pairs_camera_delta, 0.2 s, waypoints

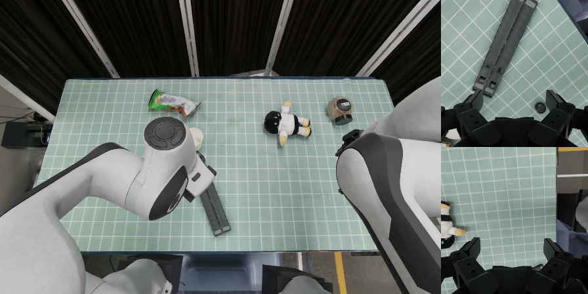R 293 61 577, -2 39 92, -11 92 -39, 85. L -101 99 702, -3 37 93, -66 69 -30, 85. Camera 859, 1 -37 -93

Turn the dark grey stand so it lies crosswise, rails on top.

L: position x=+24 y=+32 z=+33 rotation rx=-0.6 ry=+3.9 rz=+8.3
